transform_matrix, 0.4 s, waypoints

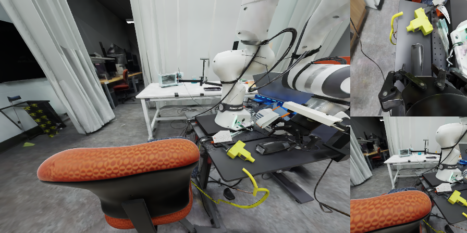R -216 -118 9, 9 43 -90, 99 3 11, 87. Camera -469 408 364, 87 -14 -48, -19 -98 -5
matrix: -0.076 0.993 0.087 -0.216 0.904 0.031 0.425 -0.118 0.420 0.111 -0.901 0.009; gripper: 0.087

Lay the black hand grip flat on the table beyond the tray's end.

matrix: -0.055 0.994 0.097 -0.213 0.906 0.009 0.424 -0.117 0.421 0.111 -0.900 -0.011
